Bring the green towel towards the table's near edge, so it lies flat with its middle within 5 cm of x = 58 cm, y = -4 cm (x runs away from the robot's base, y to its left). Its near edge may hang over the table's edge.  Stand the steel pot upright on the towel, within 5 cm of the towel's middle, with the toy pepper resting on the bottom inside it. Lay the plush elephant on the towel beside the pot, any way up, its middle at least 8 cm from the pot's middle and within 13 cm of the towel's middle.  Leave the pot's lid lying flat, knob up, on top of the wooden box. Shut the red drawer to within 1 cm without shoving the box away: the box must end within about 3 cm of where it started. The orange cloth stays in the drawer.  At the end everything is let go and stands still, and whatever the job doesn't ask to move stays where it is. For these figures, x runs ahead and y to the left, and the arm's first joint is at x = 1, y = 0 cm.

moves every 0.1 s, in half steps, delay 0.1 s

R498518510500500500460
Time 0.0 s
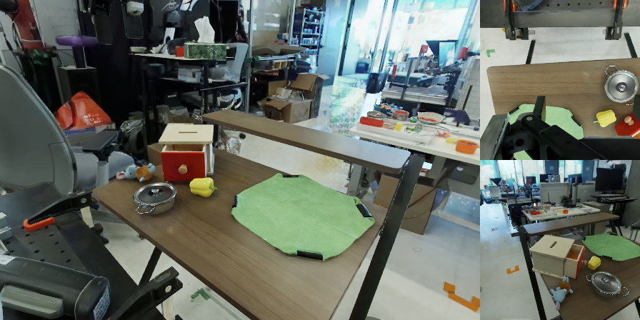C524 R457503354505599489427511567089e390395268

R498538521500500500460
R496562535502494501460
R495580548502488501462
R494574543502486501472
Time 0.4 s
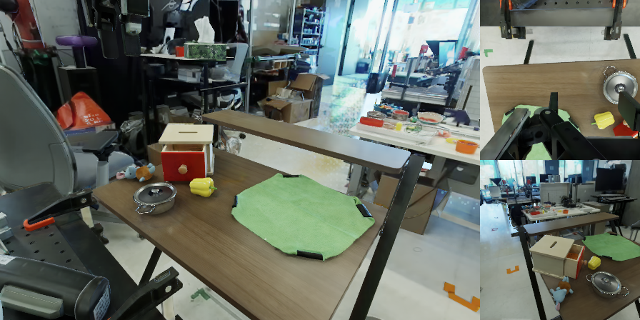C524 R456508356504599489425510566060e392395271

R495576546502482501482
R499578548504476500493
R500578550504474500500
R499584552504472500500
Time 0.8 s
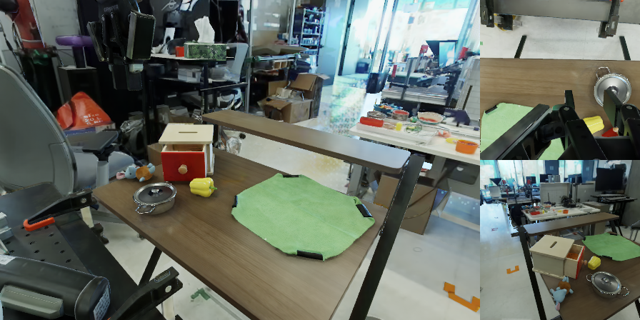C524 R454519362504599490420509559037e399395278

R498588554504470502500
R498586554504470502500
R499586558504470502500
R502584562504470502500
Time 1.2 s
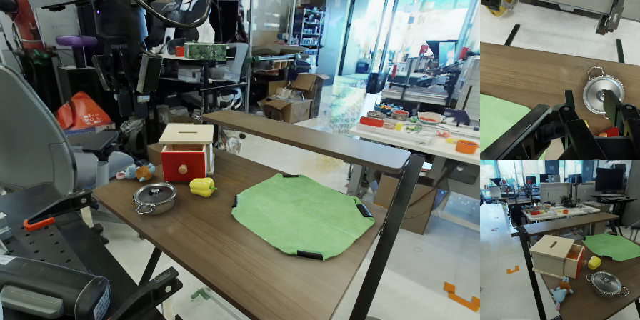C524 R453532367503600492413507548037e406398287

R501582564506470502500
R502584566506470502500
R502586566506470502500
R502584566506470502500
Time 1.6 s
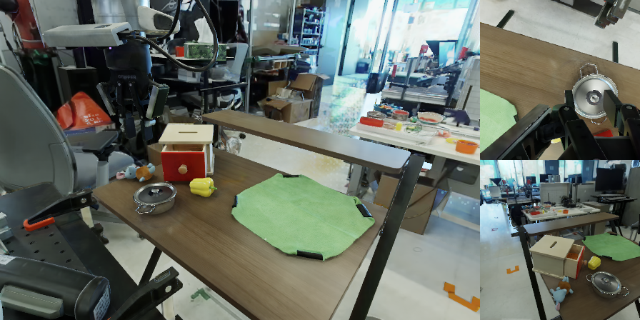C524 R452544374503600494407505535037e413402297

R501586568506470502500
R501588568506470502500
R502584566506472502500
R504562552504480502500
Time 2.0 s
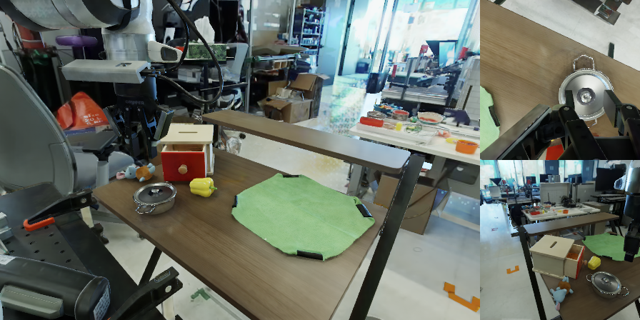C524 R451557381502600496402503522037e421408306

R505552548504480502500
R507544544504480500500
R508538543506478501500
R507536538506480501500
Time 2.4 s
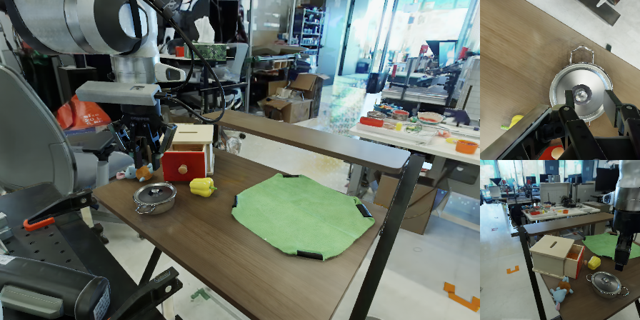C524 R450565385501600496401501513037e425414312

R507530534504484500500
R506524531504484500500
R507520529504484500500
R505518528506482501500
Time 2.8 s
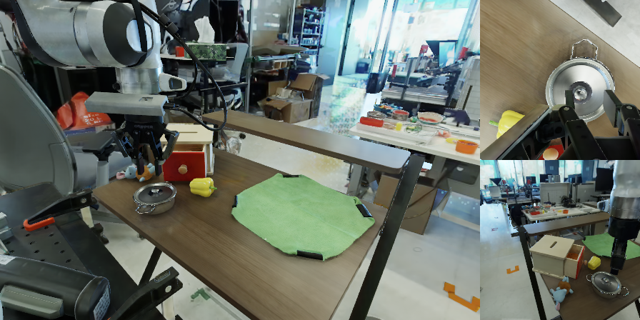C524 R450569388500600497400500505037e428418315

R503518528506482501500
R503518528506482501500
R505514524506486501500
R506508520506490501500
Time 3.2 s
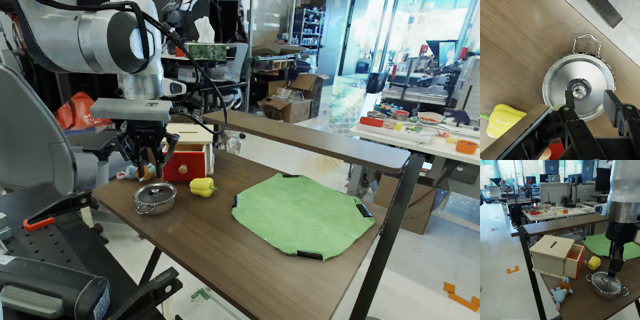C524 R449572390499600498400499497037e429420317

R507504518504494500500
R508500517504496500500
R509498515
R507498514
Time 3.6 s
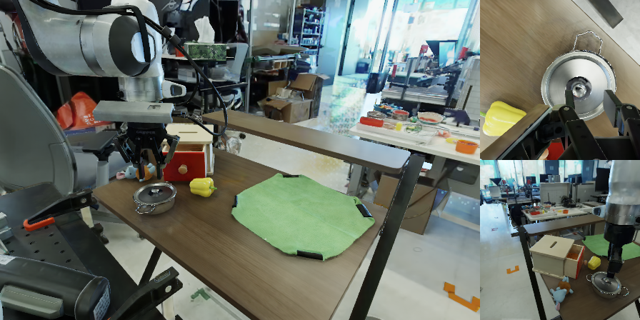C524 R449573390499600498400499495037e430421318

R506500511
R504502506
R503502503
hold
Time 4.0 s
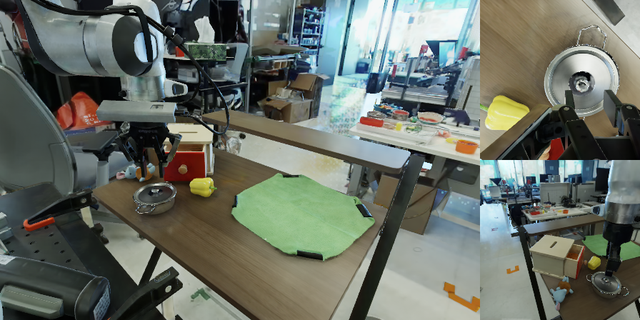C524 R450573392499600500400499494037e431421318

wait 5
R499512497
R499524497
R499538497
R501544498
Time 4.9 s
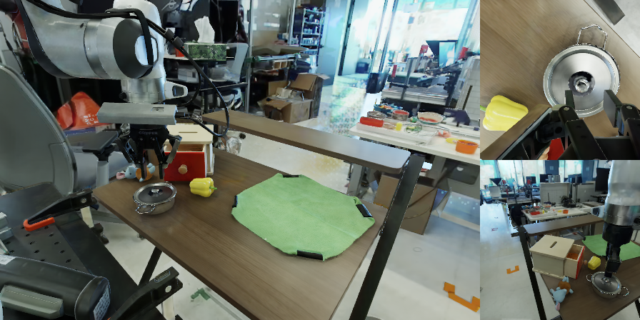C524 R450574392499600500400499493037e431422318

R503542497
R504532500
R506526502
R506520502
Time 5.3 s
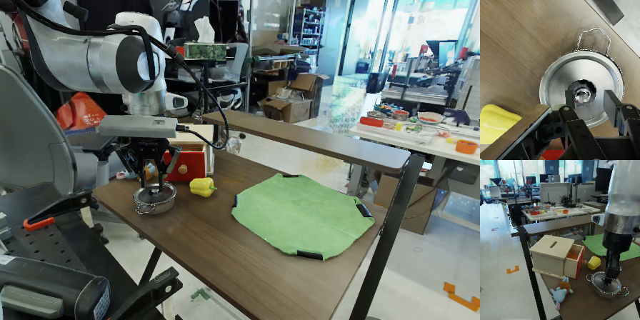C524 R449580391498600500400498493037e433426320

R504520502
R504518502
R504520502
R504518502
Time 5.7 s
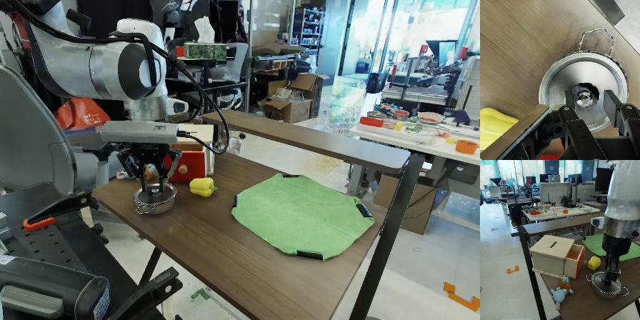C524 R450582391498600500400498492037e434427321

R504514502
R504510502500504496500
R504506502500504496500
R503506499500504496500
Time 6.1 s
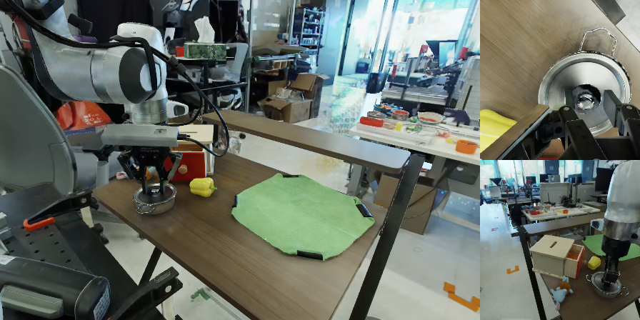C524 R450584391498600501400498492037e434428322

R503506499497504497464
R503506499497504497464
R502506496497504497467
R499504497499502497478
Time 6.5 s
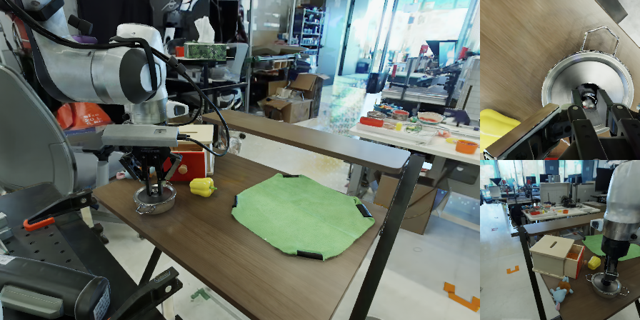C524 R450584392499600501400499493020e434429323

R500498496498502499483
R500498496498502499484
R500498496498502499484
R500498496
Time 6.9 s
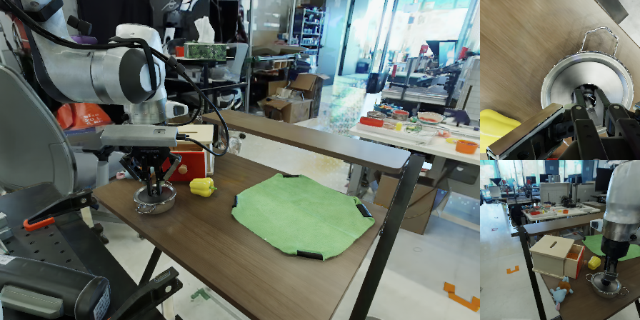C524 R450584392499600500400499493017e433429323

R500498496
R500498496
R500498496
R500498496
R500498496
R500498496
R500498496
R500498496
R500498496
R500498496
R500498496
R500476496
R500454496
R500418496
R498382495
R497350492
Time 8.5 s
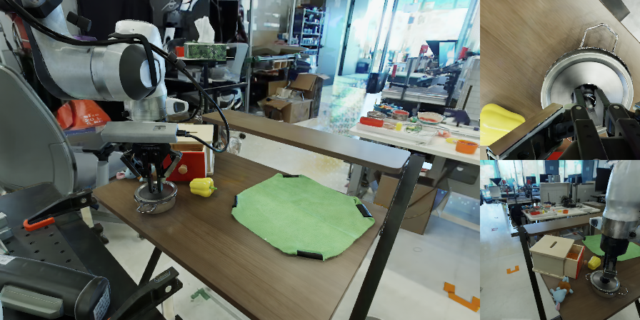C524 R451581393500600501400500494017e432427322

R496330485
R500342511
R504362537
R506408557496496505490
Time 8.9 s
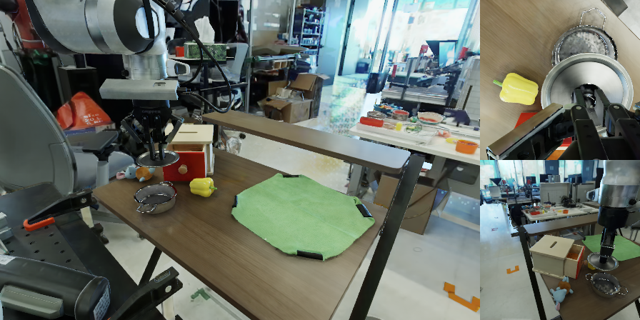C524 R452561398502600502400502496017e428418315

R508448573496496505490
R509478580495496507490
R509496589495496507490
R511504596495498507490
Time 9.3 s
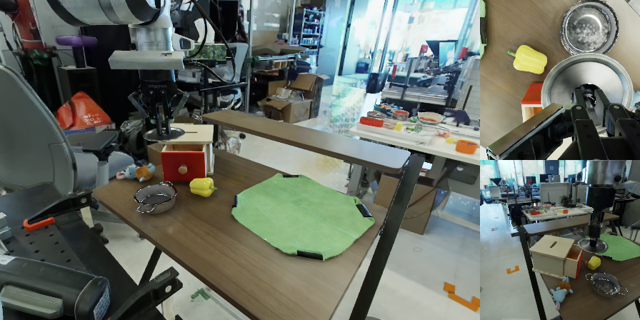C524 R454551409503600502400503495017e427417315

R513504600495498507490
R515502600495498507490
R519500602496498505490
R519500602
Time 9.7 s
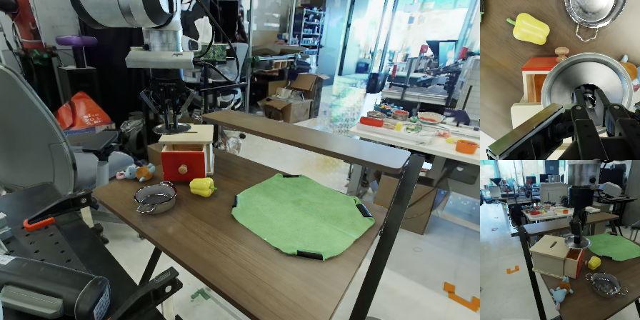C524 R456552423502600501400502495017e429426323

R521502603
R520506600
R519508591
R517516577
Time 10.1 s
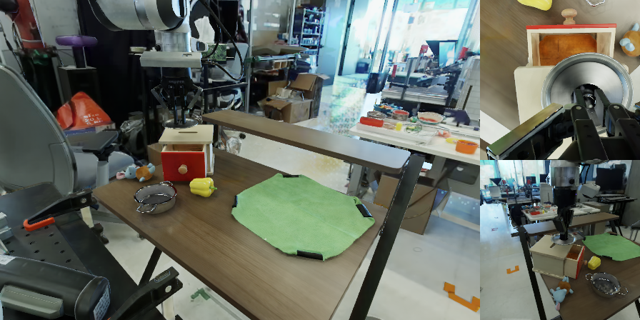C524 R458553437501600501400502495017e430437331

R517520562497496503490
R513522549497496503490
R512516538497496503490
R510512526497496503490
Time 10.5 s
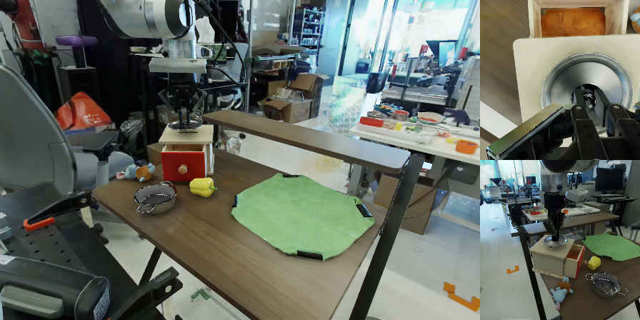C524 R460557446501600501400501496017e430447337

R508508517497496503490
R508506508497494503490
R505506504497494503490
R504502502497494503490
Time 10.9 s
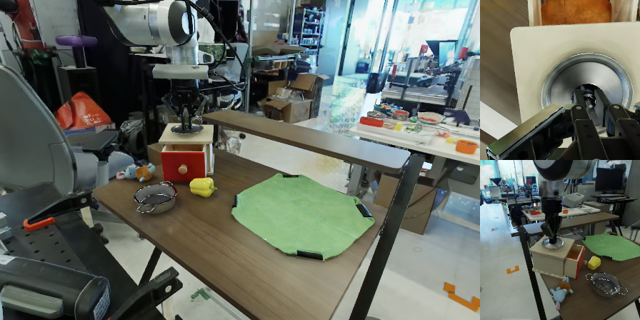C524 R460561449501600501400501496017e430453339

R503502499497496503490
R503502499497496503490
R503498497497496503490
R503498497497494503490
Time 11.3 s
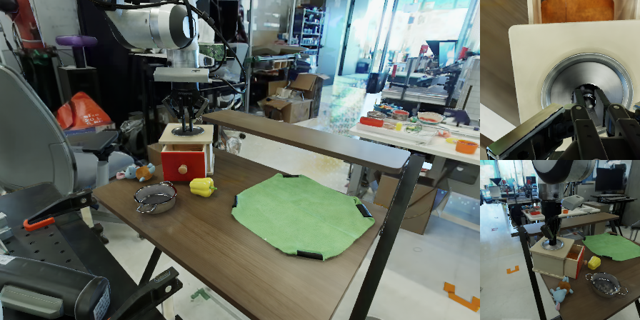C524 R461563449501600501400501496017e430455340

R502498496497494503490
R502498496497496503490
R502498494497496503490
R502498494497496503490
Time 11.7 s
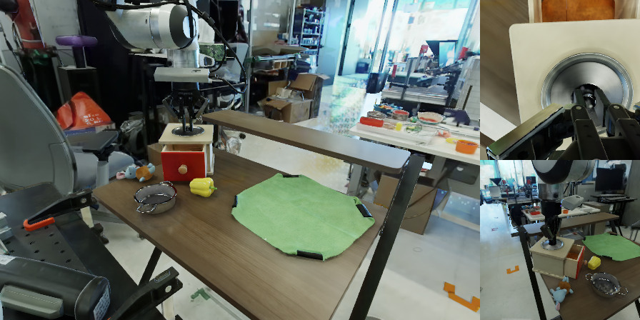C524 R461563449501600501400501496017e430455340

R501498494
R500498496
R499498497
R497498497
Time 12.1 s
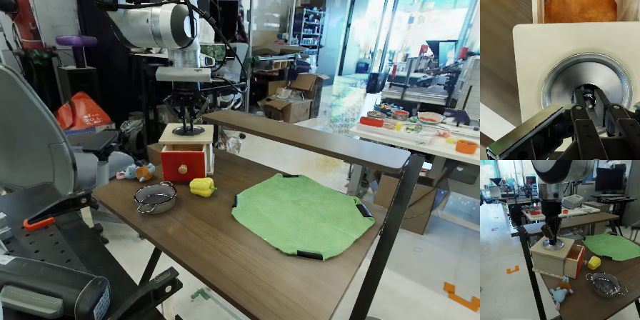C524 R461563449501600500400501494017e430456340

R496498498
R496498498
R496498498
hold
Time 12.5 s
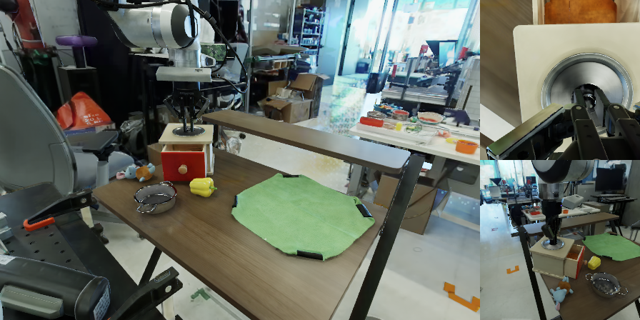C524 R461563449500600500400500494017e430456340

hold
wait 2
R498498499500500500514
R498498499500500500514
R498498499500500500514
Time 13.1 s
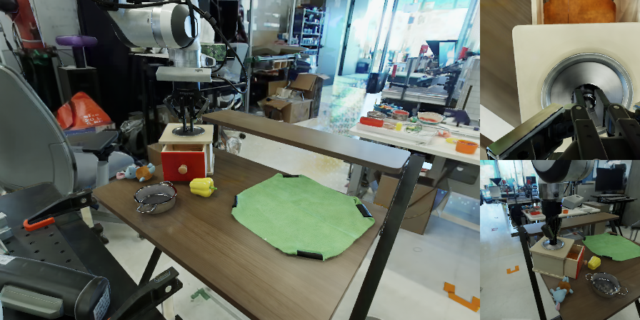C524 R461563449500600500400500494022e430456340

R500498500500500500505
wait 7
R501474498
R502452496
R503444468503500499500
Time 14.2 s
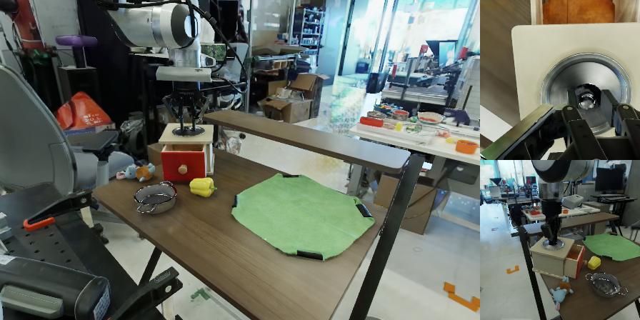C524 R461562449500600500400500494031e430455339

R503444438504500500500
R500456424506500502500
R499472406508500501500
R496484394510498502500
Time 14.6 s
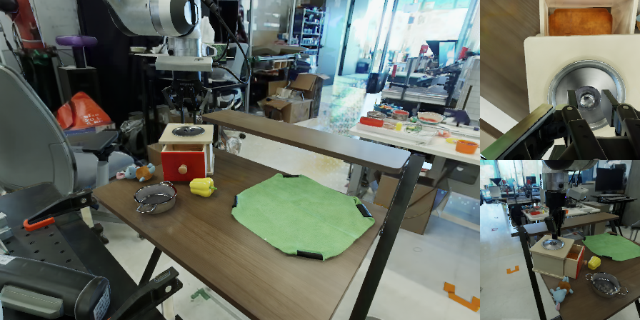C524 R463555444500600501400500494031e431446336

R492492383513498501500
R488492403511498500500
R487490400511500500500
R487488400513500501500
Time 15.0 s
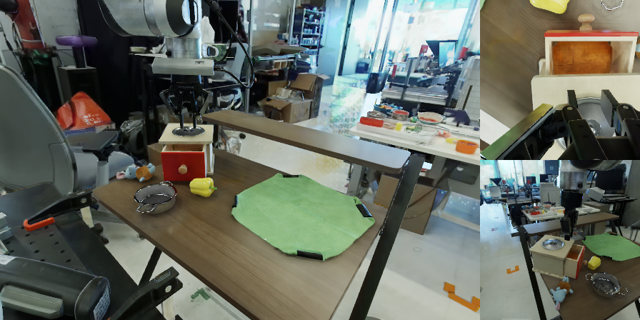C524 R464555431499600505400500494031e434434327

R488488392514500502500
R491486411513500501500
R491498409513500499500
R490508413513498499500
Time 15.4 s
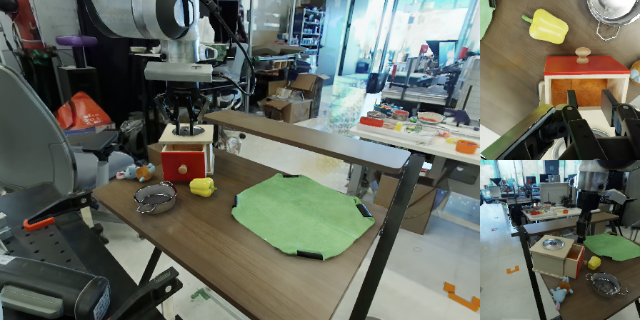C524 R464556419499600509400499494031e434426320

R488520408515498500500
R490514428513498499500
R492532448515500500469
R490548467516500498469
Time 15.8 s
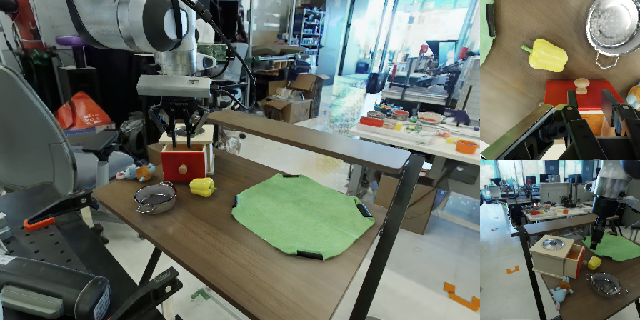C524 R465560407498599513400499494029e435422314

R491552481515500500473
R492568492518498499484
R498578506520498500494
R502578512518498499500
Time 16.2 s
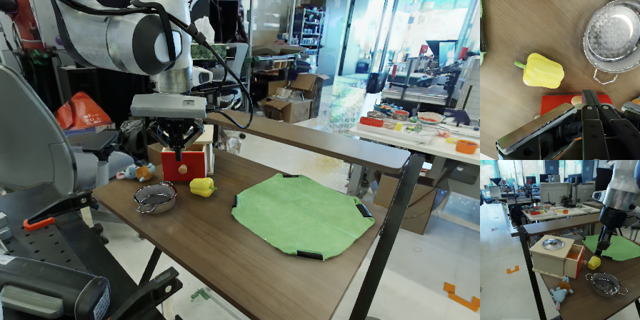C524 R463568403498598519400499494000e438424314

R502576516513498499500
R504558526512498498500
R506540537510498498500
R508522552508498497500
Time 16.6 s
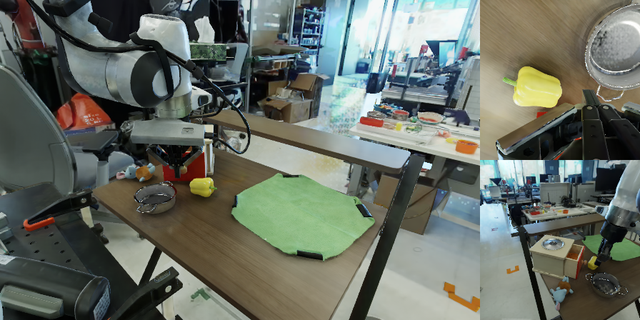C524 R462578402497597523400498494000e441430318

R507512560506498496500
R505506570506498496500
R503508573504500495500
R504508556
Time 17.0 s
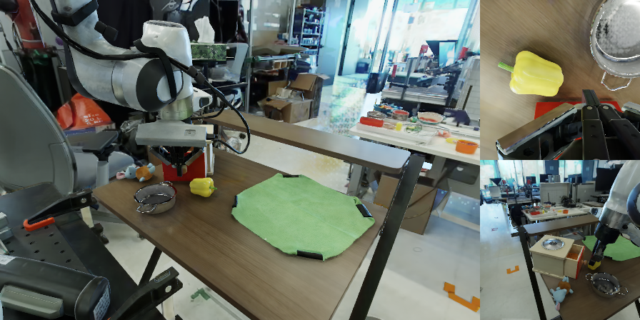C524 R462579409497597525400499493000e442433320

R503510554
R505510550
R505510550
R506510542
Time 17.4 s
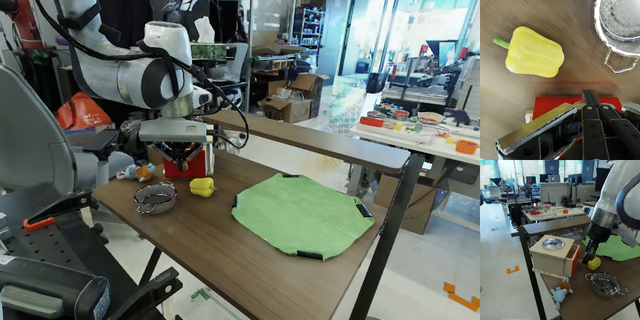C524 R462579415498597526400500492000e441436323

R506510537
R505510535
R505510535
R503508534
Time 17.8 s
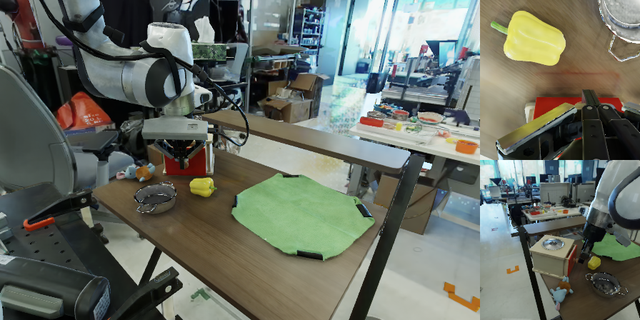C524 R462579418498597526400500492000e440437324

R503508534
R502508531
R503508528
R504508521
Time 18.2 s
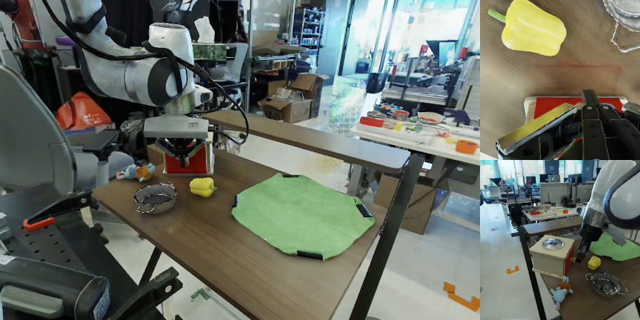C524 R462579421498597526400500492000e440439325

R504508517
R503508514
R503508514
R503506514
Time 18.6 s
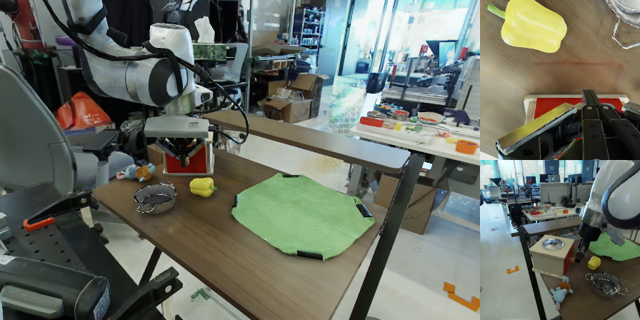C524 R462579422498597526400500492000e440439326

R502506512
R500504509
R502504505
hold
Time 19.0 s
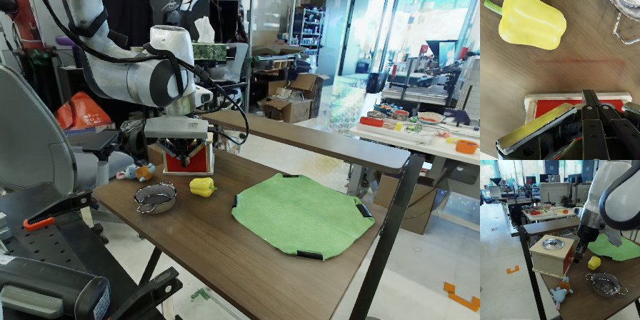C524 R462580423498597525400500494000e440440327

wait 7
R500484480
R500472461
R485464435496504500500
R470456408488508502500
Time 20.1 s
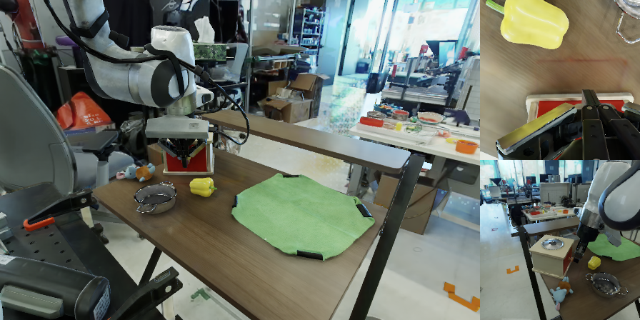C524 R463580423499597525400500494000e439440327

R461456400487510501500
R446462394484512502500
R434472391480514500500
R425478391480514500500
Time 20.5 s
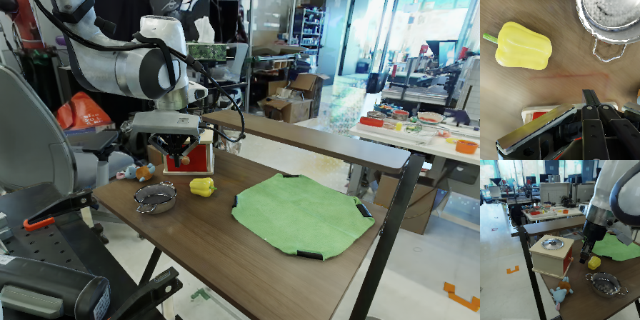C524 R458577415499598521400499499000e437433324

R435482404483510499500
R441482411483510499534
R451482418483512499534
R457484423485512500530
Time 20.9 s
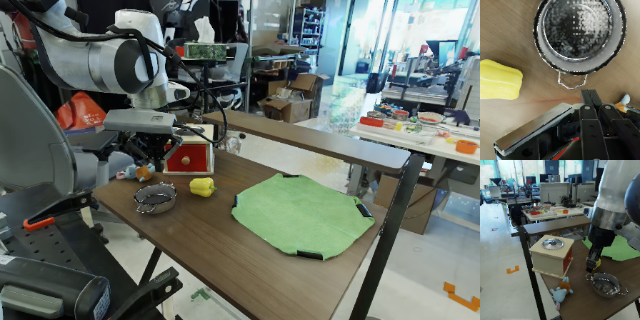C524 R449576406499599514400499504009e430427324

R462484431485510500521
R469486436487510501510
R475486443487510501500
R477486447487510501500
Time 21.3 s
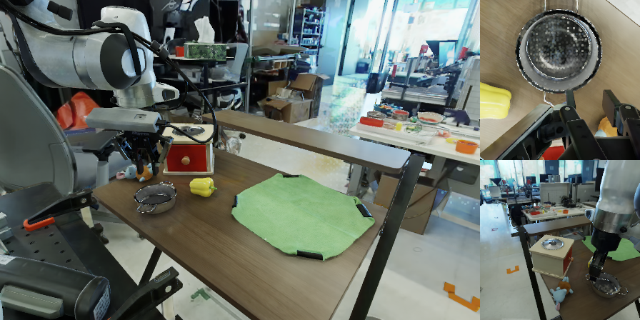C524 R443576402500600509400499509035e426425324

R478486449487510501500
R480486450488508502500
R479486452488508502500
R479486452488510502500
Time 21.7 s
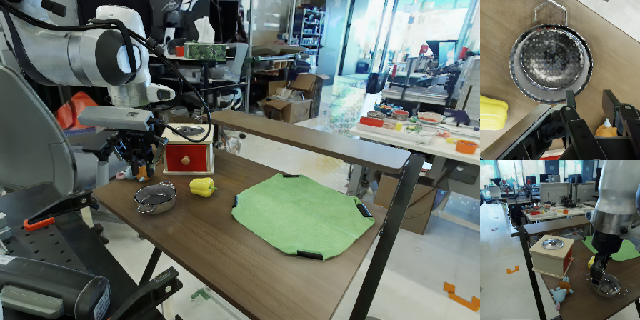C524 R441576399500600505401500512034e424424324

R484486456491508500500
R487486459493506501500
R490486463495504502500
R492486464495504502500
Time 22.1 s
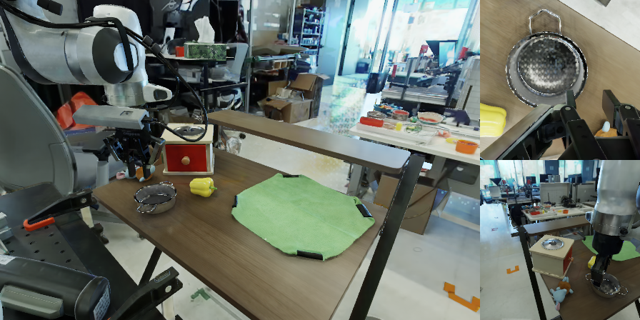C524 R440576398500600502401500515034e423423324

R494486465
R494488465
R494488469
R494490478
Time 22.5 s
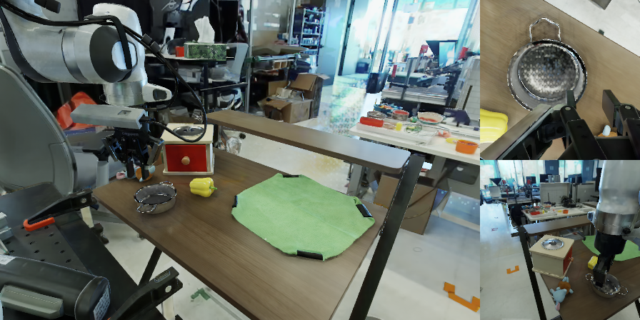C524 R440576396500600501401500517034e423422323

R497494488
R498498495
hold
R500504504
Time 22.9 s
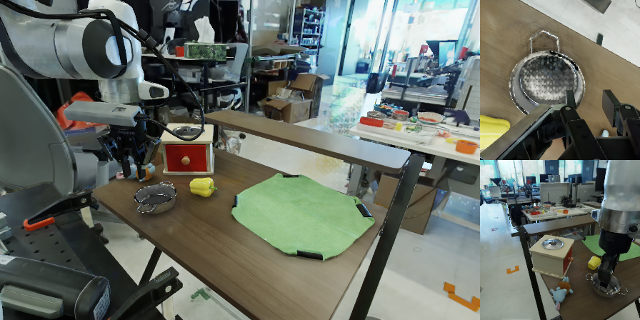C524 R439574393500600500402500517034e422420322

R502504505
R502504505
R502504505
R502504505
